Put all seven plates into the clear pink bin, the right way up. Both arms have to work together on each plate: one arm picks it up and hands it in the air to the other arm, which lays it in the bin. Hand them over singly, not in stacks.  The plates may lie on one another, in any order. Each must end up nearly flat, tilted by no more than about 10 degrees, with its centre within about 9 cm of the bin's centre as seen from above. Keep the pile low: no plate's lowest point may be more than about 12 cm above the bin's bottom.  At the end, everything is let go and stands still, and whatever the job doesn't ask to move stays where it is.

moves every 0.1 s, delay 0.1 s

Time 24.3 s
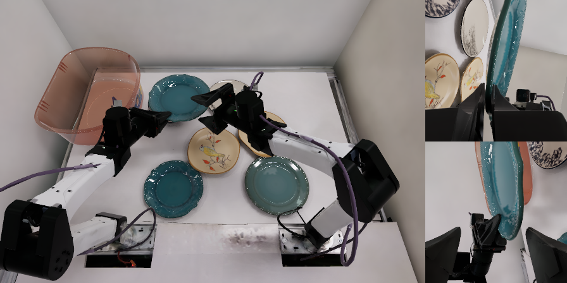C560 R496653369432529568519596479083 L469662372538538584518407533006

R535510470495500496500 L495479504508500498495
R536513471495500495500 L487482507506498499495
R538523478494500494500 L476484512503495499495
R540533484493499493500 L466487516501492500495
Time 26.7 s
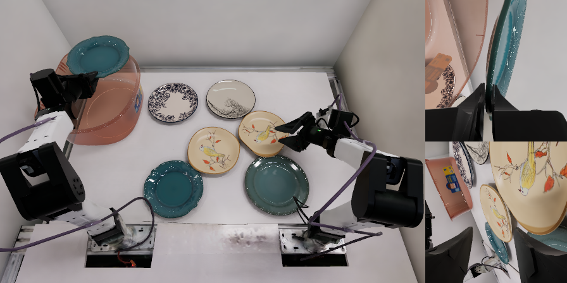C560 R567687367439552560538585464050 L403652405492537592499407537006

R522531489494493499495 L477561506476488493495
R517527488494493500500 L483564501475489493495
R509521488494494501500 L489556496479491494495
R502515488495494502500 L494551494481492494495
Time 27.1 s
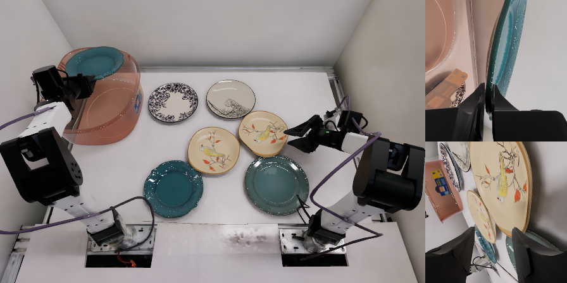C560 R575693368440556557542583463046 L397664408485552584493414551006

R496512487495495503500 L497545494483493494495
R495510488495496504500 L498540496485494494495
R495510489495497504500 L500537496486495495495
R495510490494497504500 L502534494487496495495
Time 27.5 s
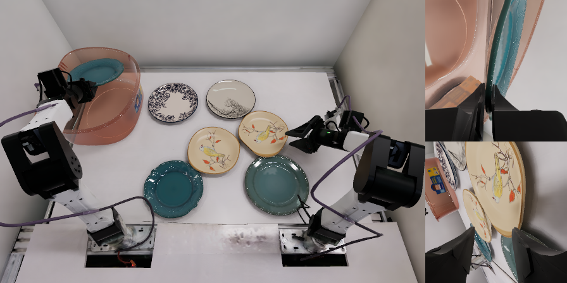C560 R576694367439556556543583464046 L395670408483559579489419558006

R496509491495498504500 L502532493487497495495
R497506493496499503500 L502530493488497495495
R499502497 L502530494488497495495
L503532493488496496495
